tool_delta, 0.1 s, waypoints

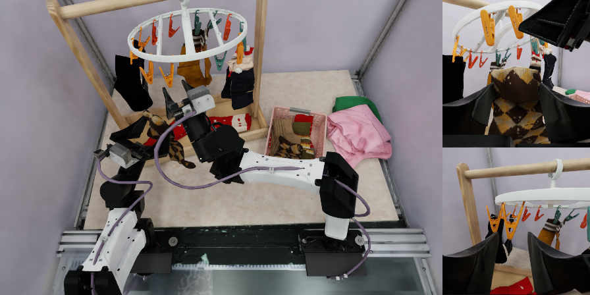R -134 505 450, -40 -45 80, 88 6 48, 47. L -202 602 410, 44 -58 68, 86 6 -50, 72. Camera 955, -4 88 48, 100 4 0

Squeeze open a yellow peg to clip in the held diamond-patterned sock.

R500497500501500500501 L500499500499499500490
